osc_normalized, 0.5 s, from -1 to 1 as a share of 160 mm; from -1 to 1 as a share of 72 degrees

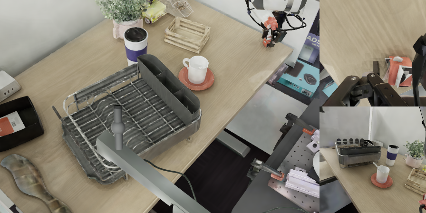R 452 -400 26, 0 0 -100, 87 -49 0, 55. Camera 102 780 988, 38 -50 -78, -78 -63 2

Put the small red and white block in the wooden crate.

[0.001, -0.002, 0.002, 0.000, 0.000, 0.000, -0.15]
